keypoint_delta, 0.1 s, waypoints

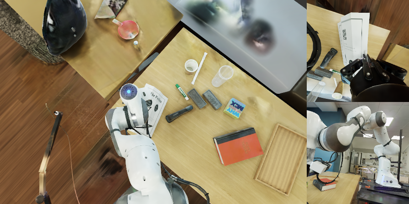R -97 1206 229, 1 100 2, -91 0 41, 9. Camera 1341, 0 98 20, 100 0 0

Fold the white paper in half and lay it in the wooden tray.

R540432469491501500506501492
